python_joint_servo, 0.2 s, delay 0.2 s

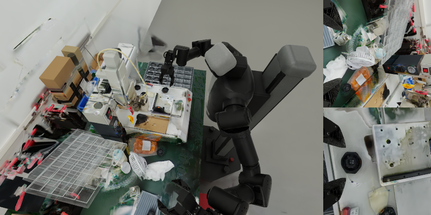R joints -37 -55 41 -129 18 66 91, 393 -213 204, 5 27 -96, 99 -14 1, 63. L joints 35 39 80 -119 15 49 -91, 270 557 366, 71 -40 -58, -49 -87 -1, 92. Camera 259 670 1201, 11 -55 -83, -98 -19 0
right.servo_j([-0.641, -0.955, 0.708, -2.257, 0.321, 1.150, 1.582])
right.gripper.move(0.063)
left.servo_j([0.602, 0.673, 1.391, -2.080, 0.259, 0.859, -1.582])
left.gripper.move(0.092)

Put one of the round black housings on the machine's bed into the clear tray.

right.servo_j([-0.627, -0.935, 0.751, -2.231, 0.292, 1.140, 1.494])
